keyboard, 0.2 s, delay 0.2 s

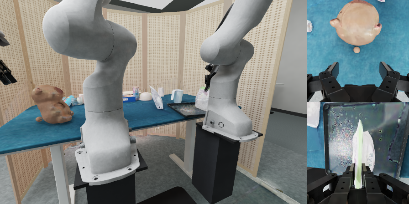R 354 116 892, -46 87 -16, 82 49 29, 12. L -600 48 583, 36 90 22, 52 0 -85, 70. Camera 251, 0 22 98, 100 -1 0

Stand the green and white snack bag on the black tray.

R> x1
